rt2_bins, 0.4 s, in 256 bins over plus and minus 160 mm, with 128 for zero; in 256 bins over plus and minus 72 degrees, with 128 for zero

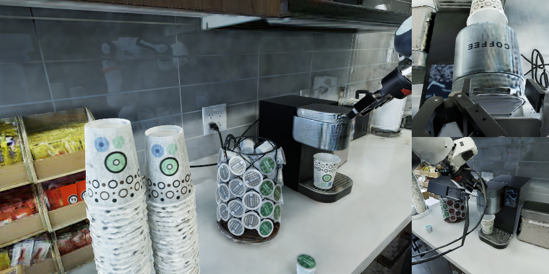R 512 -288 325, 69 -1 -73, 2 100 0, 68. Camera 147 495 514, 80 -51 -32, -54 -84 -4

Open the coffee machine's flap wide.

0 127 128 128 129 128 128 58
